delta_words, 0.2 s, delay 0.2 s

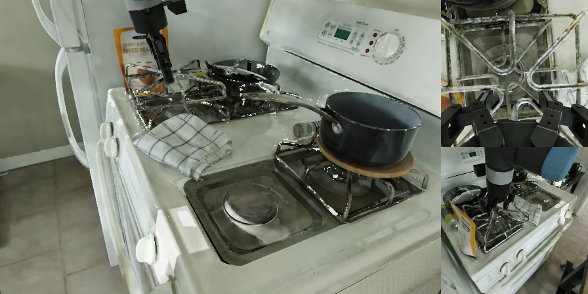R -123 248 712, 22 97 7, 33 -1 -94, 62. Camera 360, 2 54 84, 100 -5 0

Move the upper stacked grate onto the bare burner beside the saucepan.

R right 20 up 1 near 39 tipaway 0 close 39
